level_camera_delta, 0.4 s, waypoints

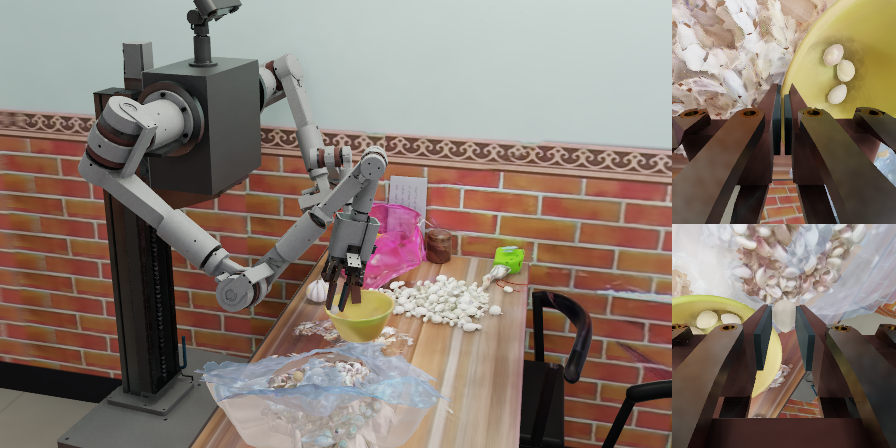R -1 717 1492, -24 97 -1, -95 -23 -22, 20. L 44 769 1630, 6 93 -36, 17 -36 -92, 2. Camera 904, 0 34 94, 100 0 0

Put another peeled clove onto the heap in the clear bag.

R446533417503469490488 L502497499500500500498
